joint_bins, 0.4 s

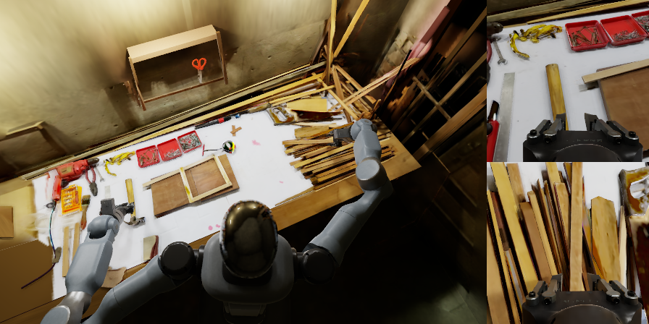R joints -142 -51 69 40 44 26 -43, 705 -419 79, 38 25 -89, 90 11 42, 37. L joints 155 -37 -103 -119 -85 32 -2, 299 559 108, 60 10 -79, 16 -99 0, 29. Camera -126 6 1345, 48 2 -88, 4 -100 0

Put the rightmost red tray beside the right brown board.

128 128 128 128 128 128 128 88 128 176 127 149 157 110 161 64
